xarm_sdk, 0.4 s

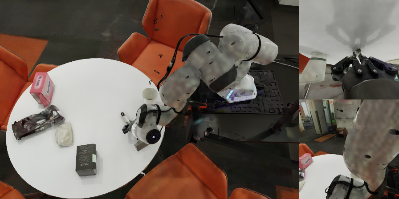R 539 161 21, 39 -56 -73, 82 57 0, 17. Camera 410 809 1254, 1 -55 -84, -100 -2 0
arm.set_servo_cartesian([539.5, 161.0, 21.4, 179.9, 43.4, 124.5])
arm.set_gripper_position(169)

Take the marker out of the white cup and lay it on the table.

arm.set_servo_cartesian([538.7, 161.0, 22.3, 180.4, 43.8, 125.0])
arm.set_gripper_position(382)
